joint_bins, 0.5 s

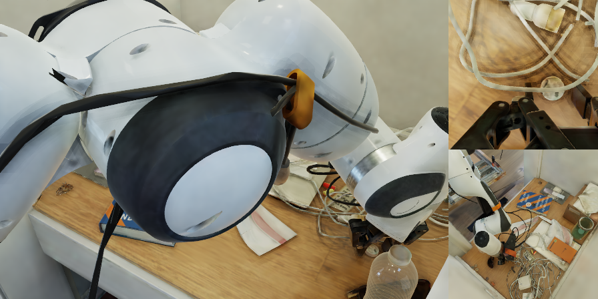R joints -23 50 5 -88 9 139 109, 690 -195 15, 10 16 -98, 71 -71 -4, 47. Camera 116 -314 662, 59 51 -62, 66 -76 0

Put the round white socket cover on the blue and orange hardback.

129 128 127 128 129 128 127 134
